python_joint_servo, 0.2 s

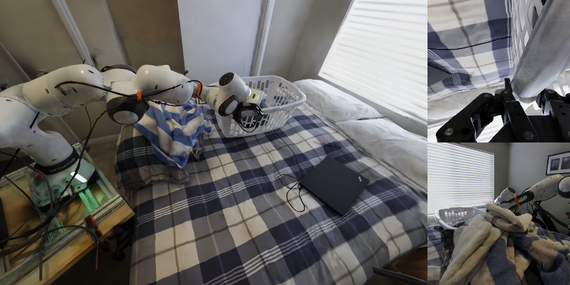R joints -39 71 20 -50 -24 166 23, 847 -435 241, 69 -27 -68, 56 79 25, 31. Camera 94 -728 732, 55 47 -69, 66 -75 1
arm.servo_j([-0.679, 1.243, 0.355, -0.872, -0.422, 2.902, 0.394])
arm.gripper.move(0.031)

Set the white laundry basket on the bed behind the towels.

arm.servo_j([-0.646, 1.342, 0.427, -0.731, -0.402, 2.876, 0.304])
arm.gripper.move(0.000)
